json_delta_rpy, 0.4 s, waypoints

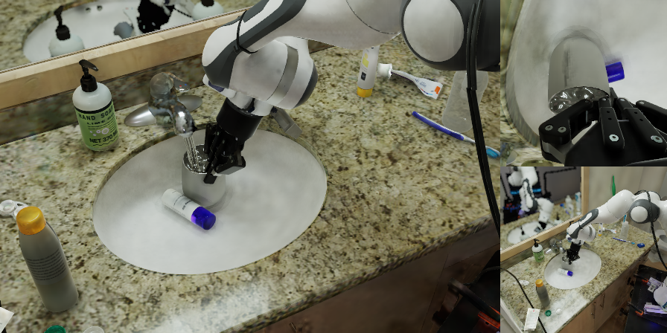R 667 -13 -50, 16 46 -87, -92 40 4, 7. Camera 82 532 771, 47 -53 -71, -75 -66 0

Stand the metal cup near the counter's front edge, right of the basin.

{"arm": {"position": {"x": -41.7, "y": -16.9, "z": 35.1}, "rotation": {"roll": 0.0, "pitch": 0.2, "yaw": -0.4}, "grip": 0.00}}
